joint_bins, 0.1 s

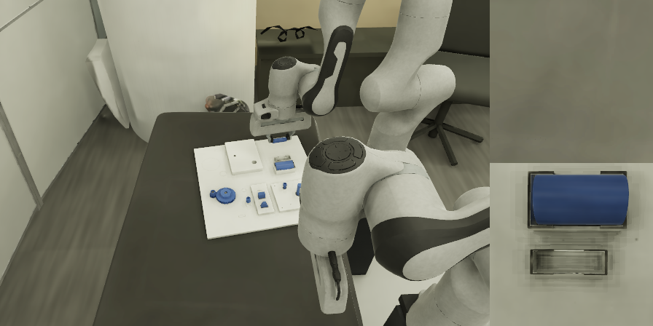R joints -78 10 46 -164 -37 168 -50, 309 -375 78, -2 1 -100, 99 16 -2, 49. L joints -1 -37 -1 -160 1 119 44, 318 245 304, -6 3 -100, -1 -100 -3, 77. Camera 469 584 919, -3 -71 -71, -100 4 0

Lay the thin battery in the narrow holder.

128 127 130 127 131 128 128 126 128 128 128 128 128 128 128 253
